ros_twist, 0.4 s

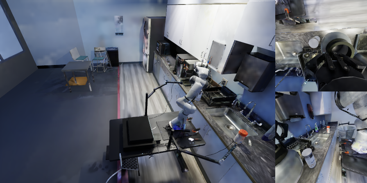R 497 489 311, 2 -7 -100, 17 98 -7, 14. Camera -796 -1037 1280, 16 81 -56, 98 -19 0

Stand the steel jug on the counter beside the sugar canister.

twist: {linear: {x: 0.017, y: 0.056, z: -0.132}, angular: {x: -0.04, y: 0.05, z: 0.04}}
gripper: {position: 0.000}
